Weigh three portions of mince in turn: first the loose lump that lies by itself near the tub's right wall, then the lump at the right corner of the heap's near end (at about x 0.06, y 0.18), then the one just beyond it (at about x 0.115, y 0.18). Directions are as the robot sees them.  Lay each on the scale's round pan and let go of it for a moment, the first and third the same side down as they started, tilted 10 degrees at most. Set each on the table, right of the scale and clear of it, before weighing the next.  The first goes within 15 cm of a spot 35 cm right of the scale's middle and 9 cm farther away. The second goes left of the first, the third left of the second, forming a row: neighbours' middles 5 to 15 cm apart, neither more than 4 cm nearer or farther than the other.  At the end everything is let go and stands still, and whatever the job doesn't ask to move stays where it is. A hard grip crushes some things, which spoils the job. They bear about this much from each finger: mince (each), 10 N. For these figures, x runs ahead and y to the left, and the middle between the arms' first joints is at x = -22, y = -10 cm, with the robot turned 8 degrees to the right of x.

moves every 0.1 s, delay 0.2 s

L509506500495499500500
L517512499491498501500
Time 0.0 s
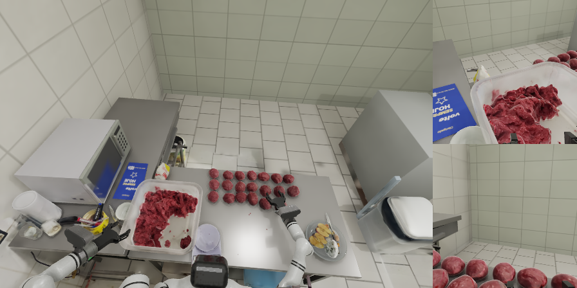C549 R588767389481528594598498521066e577755267 L400737328535560572589502455066e392726241

L521514499489498502500
L521514499489498502500
L521514500489498502500
L521514500489498502500
L521513500489499503500
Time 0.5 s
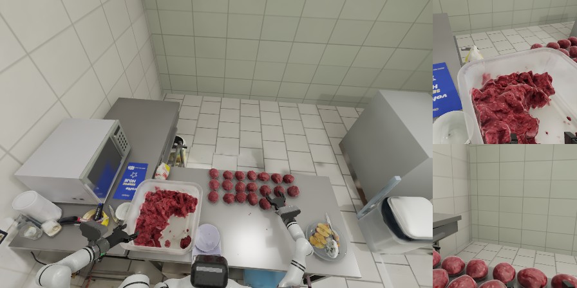C549 R588767389481528594598498521066e577755267 L410743328532572562591495459066e390722242

L522513500489499503500
L522513500489498502500
L521513500489498502500
L521513501489499503500
L522512501489499503500
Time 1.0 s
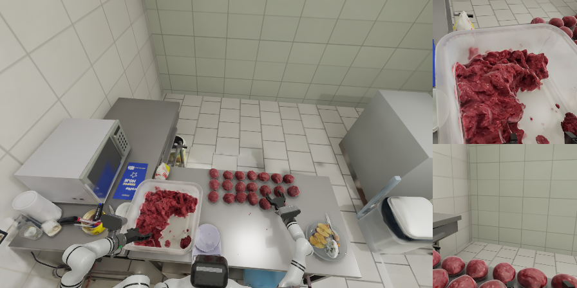C549 R588767389481528594598498521066e577755267 L422751327528584546593487466066e384714251

L522512502490499502500
L521512502490499502500
L522512502490499502500
L522511503490499502500
L522510503490499502500
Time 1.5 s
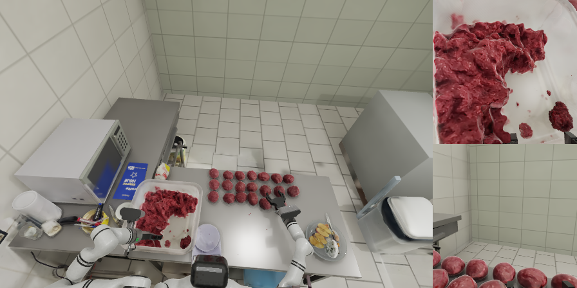C549 R588767389481528594598498521066e577755267 L433759326525593527595482474066e380704269

L523510503490499502500
L524511503490499501500
L524512502490499501500
L525512501489498501500
L525512501489498500500
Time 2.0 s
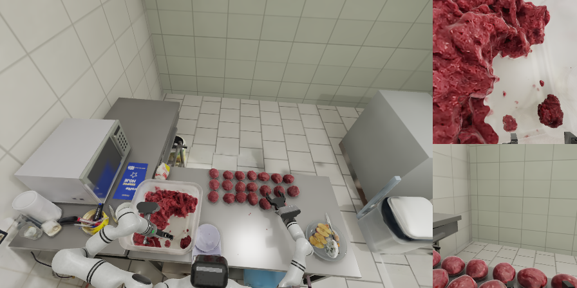C549 R588767389481528594598498521066e577755267 L444766326521597508596480482066e385700290

L524511501490499500500
L520510500491499500500
L516508500493499500500
L509504499496500501500
L508503499497500501500
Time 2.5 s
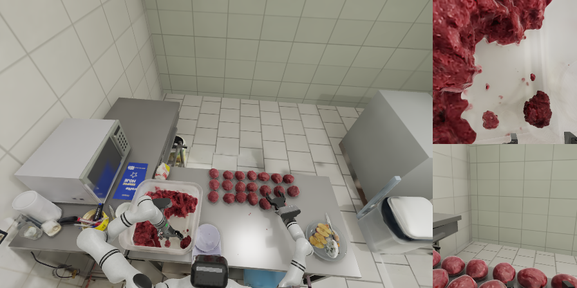C549 R588767389481528594598498521066e577755267 L455772326521597491597479490066e395704306

L508504500497499500500
L507505500497499500500
L506504500497499500500
L505503500497500500500
L504502500
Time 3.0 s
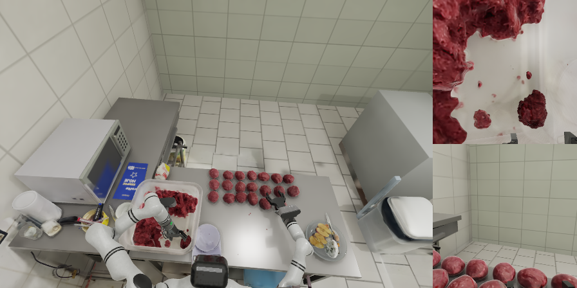C549 R588767389481528594598498521066e577755267 L459775326520597485597479493066e399706310

L505502499498500500500
L504503499497499501500
L503503500
L502501500
hold
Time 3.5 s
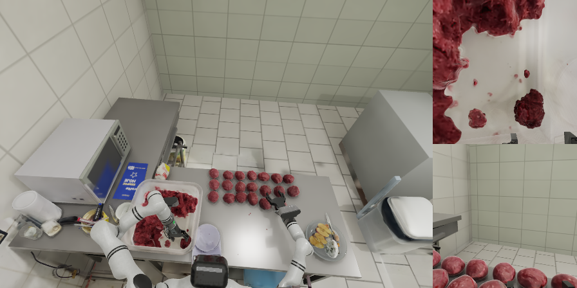C549 R588767389481528594598498521066e577755267 L461776326520596481598479494066e401708312

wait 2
L501510502502498497500
L501520505505495494500
L501526503505493493500
L503527502505493493500
L505527499503496496500
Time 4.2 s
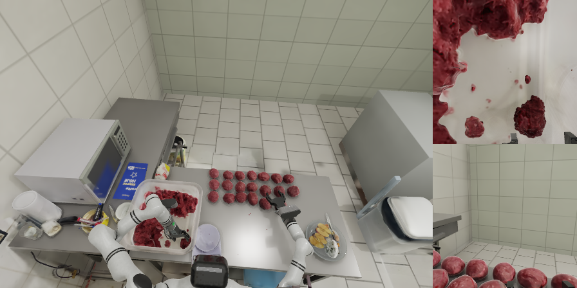C549 R588767389481528594598498521066e577755267 L461781328525596486597474497066e399711308

L506527498
L508521498
L506516498
L495510499500500503500
L485505500500501506500
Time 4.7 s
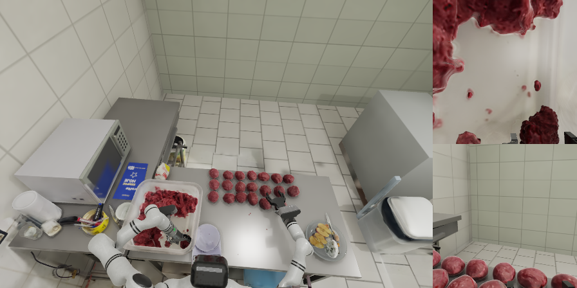C549 R588767389481528594598498521066e577755267 L464793328530595491595470501066e397720302

L480502502500501504500
L478501502
L496497501502499504500
L515493502503499507500
L516497503505502507500
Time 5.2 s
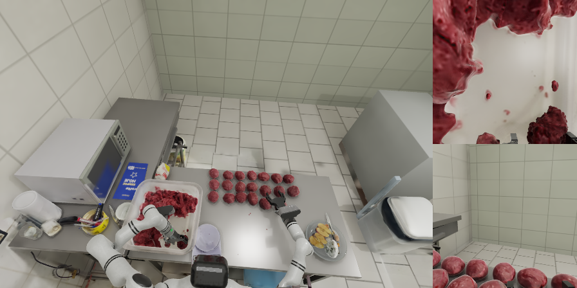C549 R588767389481528594598498521066e577755267 L458795328524597491597476500066e397720301

L506505502505502507500
L500508500504501507500
L501508500504502507500
L501504500503501504495
L502501500501501501495
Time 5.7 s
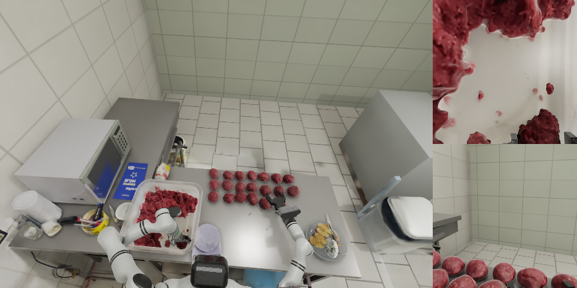C549 R588767389481528594598498521066e577755267 L461797328511599498599489499066e403720308

L500500501500500500494
L500500501500500500494
L500500500500500500494
L500500500500500500494
L500500500500500500494
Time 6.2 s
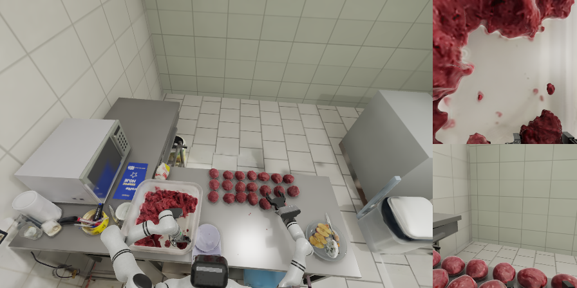C549 R588767389481528594598498521066e577755267 L461797328509600500600491498058e405721309

L500500500500500500494
L500500500500500500495
hold
L500500500500500500494
L500499500500500500495
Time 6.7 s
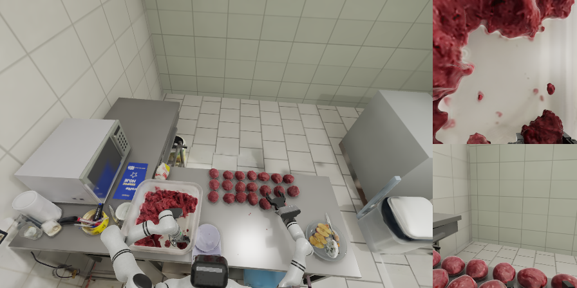C549 R588767389481528594598498521066e577755267 L461797328509600500600491498051e405721309

L500493500500500500494
L499488500500500500495
L498475500501500500495
L497464500500500500507
L497456501
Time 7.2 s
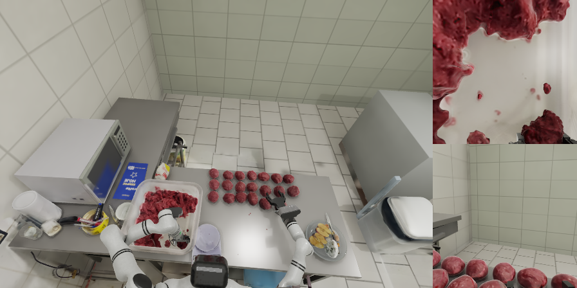C549 R588767389481528594598498521066e577755267 L461793328509600500600491499049e405719310

L497452501
L497452501
L496453501
L496460501
L497465501
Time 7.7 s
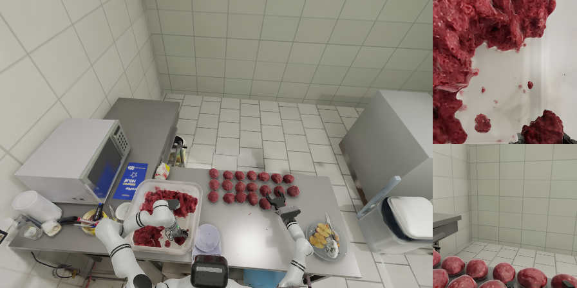C549 R588767389481528594598498521066e577755267 L461770328510600499600490498049e405707315

L498481500e499478502
L499494501e498487500
hold
hold
hold
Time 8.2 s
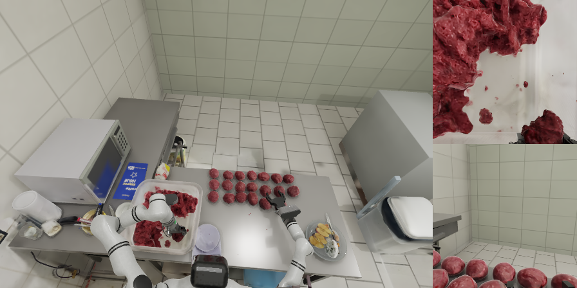C549 R588767389481528594598498521066e577755267 L460759328509600499600491498049e406697317

hold
R494502495497496498500 L510500501500508500500
R489504489494492495500 L520500503500515500500
R488504486492490493500 L525500503501518500500
R489504486492489493500 L525500503501518500500
R488504486492489492500e524488500 L526500503500518500500e524492512
R487503487492489493500 L526500503500518500500e524491511
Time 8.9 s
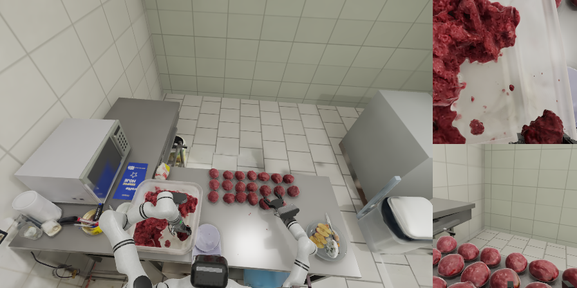C549 R584769385473537589595494532066e582753267 L467759330509600498597491477049e412697321

R488503486492489493500 L527499504500518500500
R489503487493489493500 L526500503500518500500
R487503487493489493500 L526501503500518500500
R487503486492489493500 L526501503500518500500
R486503486492489493500 L526501503500518500500
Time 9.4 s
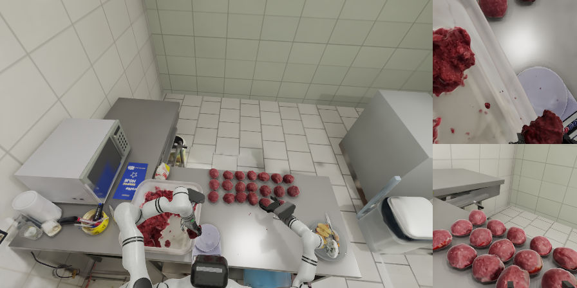C549 R577771378462553576585489551066e592747269 L480759332508600495584491446049e425695326

R487502487493489493500 L526502502500518500500
R487503487492489494500 L524506502500518500500
R487503487492489494500 L523510502500519500500
R487502487492489493500 L518517502500518501500
R487502486492489493500 L514521500500518500500
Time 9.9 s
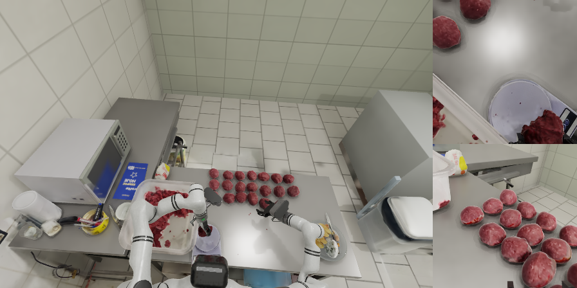C549 R570773370456568559572488568066e598740275 L493761334506600493561491421049e438695328

R487503487493489493500 L506524499500518500500
R487503487493489494500 L502525499500517500500
R487503486492489494500 L498527499500517500500
R487502486492489493500 L498526499499517500500
R487502488493490494500 L498524499499516501500
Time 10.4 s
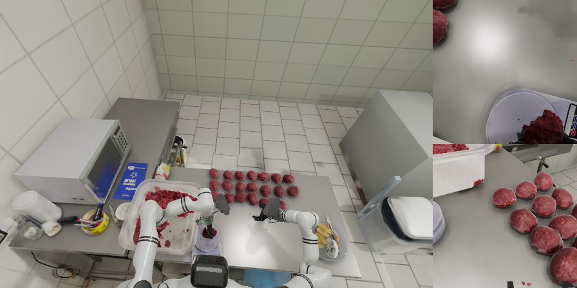C549 R563776363455580539556492582066e600733284 L497772334503600492530492405049e444700328

R489501490494492495500 L499521499500513500500
R492501492495493496500 L499517498500511500500
R494501494497494497500 L499514499500507500500
R495501495497496497500 L500511499500503500500
R496501495497497498500 L499509500499502500500
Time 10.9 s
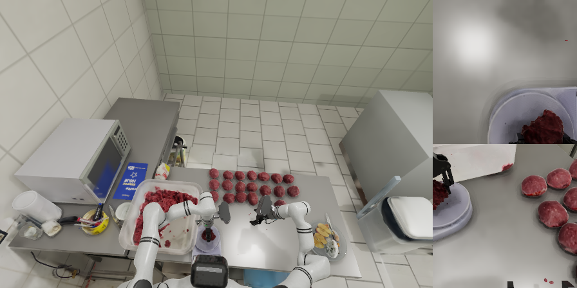C549 R557777357458588523542497591066e599728292 L496782334501600492505492400049e445705328

R497500497498497498500 L500508499499502500500
R498500497499498498500 L500507499500502500500
R498500497499498499500 L499506499
R499501497498498499500 L499506500500502500500
R498501497498498498500 L500506499
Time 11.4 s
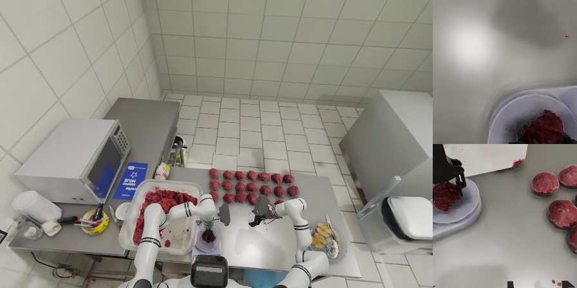C549 R555777355459590518538499593066e598726295 L496786334500600491501491400049e445707327

R498500498 L500504499
L499502499500500500516
L499502500500500500516
L500501500500500500511
hold
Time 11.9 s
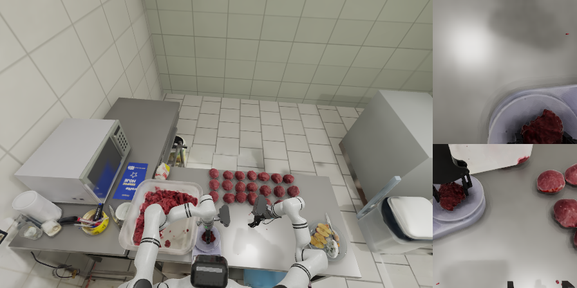C549 R554778354460591515536500593066e597725296 L496788334500600492499492400058e445708327

hold
hold
R497495499500498500500 L500488500
R494490498500497499500 L499474501
R492490498500497499500 L500465502500501500495
R491493497 L500463502499501501495
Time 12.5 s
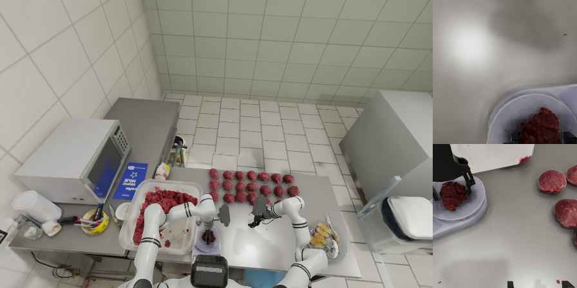C549 R554777354461591514534500594066e597725296 L496785334500600491499491400064e445707327

R491495496500498499500 L500463502499500500494
R488495495500497499500 L496463502499500500494
R486496495499497499500 L492464502498501500494
R488498496 L493472502499501500494
R487498495500497500500 L486481501499500500494
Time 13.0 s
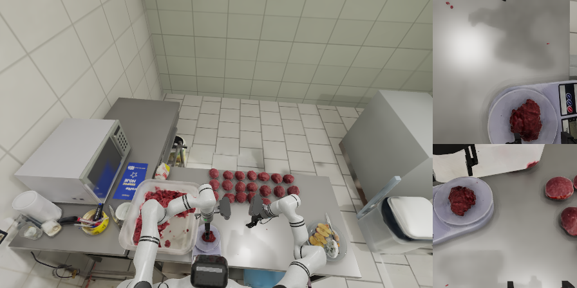C549 R550774352463592513531499595066e596723299 L495767334500599489498489401056e446697328

R485498493500496499500 L478485500498500500494
R483498493500496499500 L472492500498500501494
R483498494500496499500 L472498499499500501494
R483499493499496499500e497496505 L472502498499500500500
R483500493500496499500e497495505 L472504499498500500500e471497496
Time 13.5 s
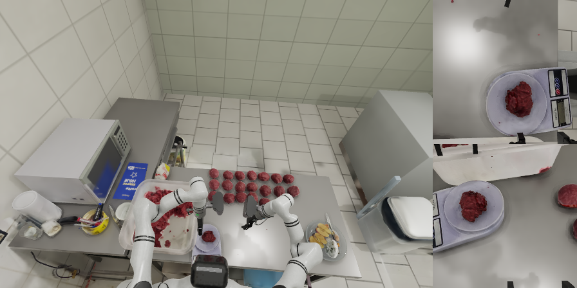C549 R543773349464593511526499597066e593723301 L486759335500599486498486401047e439692328

R484498495501497499500 L471506499e472496495
R484498495500497499500 L472504500499500500500
R483499494499496499500 L472505499498500500500
R483500493500496499500 L472505499
R483500493500496499500 L471505498498500500500
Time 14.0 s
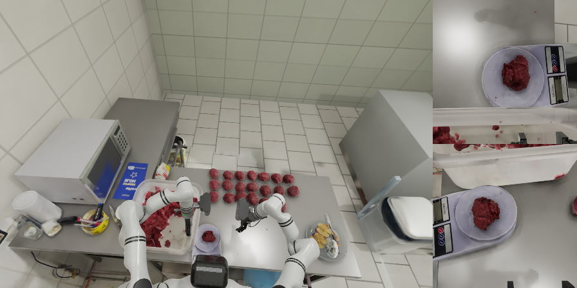C549 R535772346466594508521499598066e590722304 L472762334499599483497483401044e426692326

R483500493500497499500 L471505498
R483499494500497499500e494494507 L472505498498500500500
R483499494499496498500e494492508 L472505498e479495490
R484498495500496499500 L472505498498500500500e479494489
R484498495500496499500 L472505499
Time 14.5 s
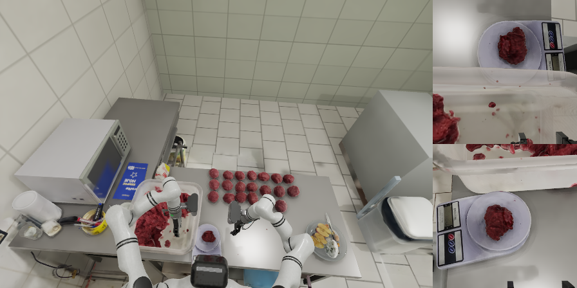C549 R527773342468595505515499599066e586721307 L458765333499598480496480402044e415694322

R483499493500497499500 L472505499498499501500
R482499493500497499500 L472505499
R483500493500496499500 L472505499498499500500
R483500494499496499500 L471505499
R484500493499496499500 L471505499498499501500
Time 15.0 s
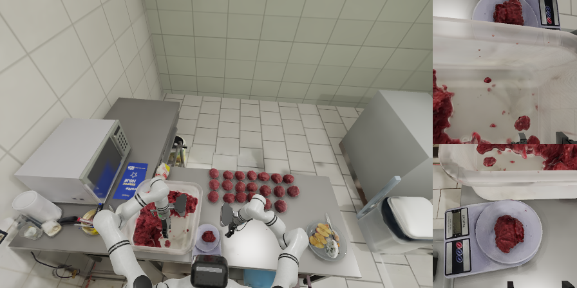C549 R520772339470595504510499600066e581719311 L444767332499597477495477403044e406693317

R484499493500497499500 L472506499
R485499494500497499500e491493506 L474505498498500500500
R486500495500497499500e492492506 L478504499
R489499496500498499500 L482503499
R494499498 L490501499e496494496
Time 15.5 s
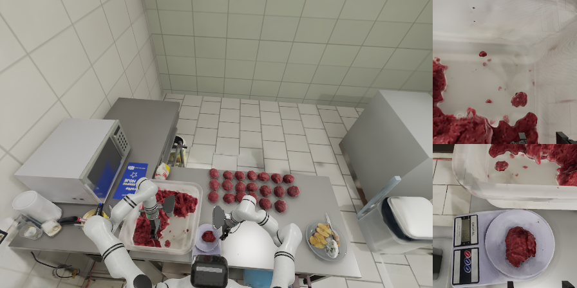C549 R512772336473596502504500600066e575718314 L430770331499597474495474404044e400694312

R494499497 L492501500e498494498
R494500497499499500500 L492501501499500500500
R494500497 L491501500
R495500497500498500500 L493501499
R495500497 L494501499
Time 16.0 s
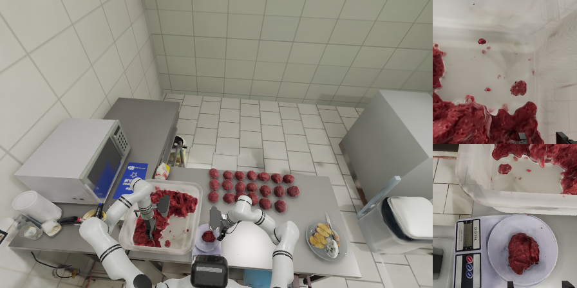C549 R509772335474596501503499600066e573716315 L425771331499596473495473404044e397693310

R496500498 L494501500
R496500498 L494501500
R496500498 L495501500
R496500498499499500500 L495500500
R498500499 L497500500
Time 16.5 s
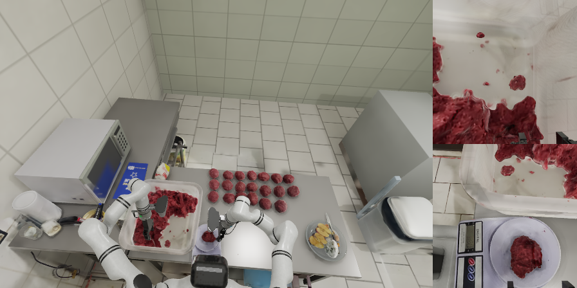C549 R508772334474597501501499600066e572716316 L422772331499596473495473404044e397693309

hold
hold
hold
R492506499 L500510498
R485511499500499500500 L500520495
R482515499 L501526491
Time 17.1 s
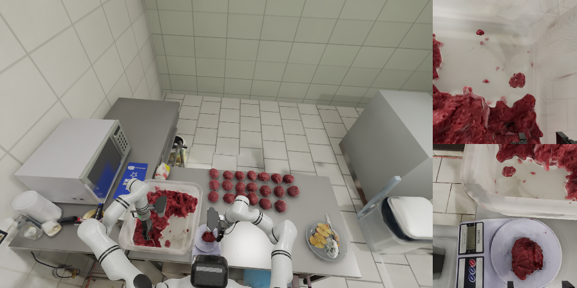C549 R507772334474597500501500600066e570716316 L421772331499596473495473404044e396693308

R483516499500498500500 L501527491
R485518500 L500527491
R486519500 L500527491
R489520500 L501522493
R491521500 L501516494
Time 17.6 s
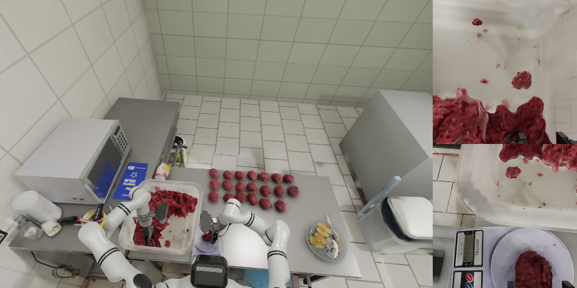C549 R499780334475597499498500600066e565720316 L421785328499596473495473404044e394699306

R494518500 L501508497499501500495
R496513500 L500503498499501500495
R498507501500500501495 L501501500500500500494
R499502501501500501495 L501500500500500500494
R499501501501500500494 L500500500500500500494
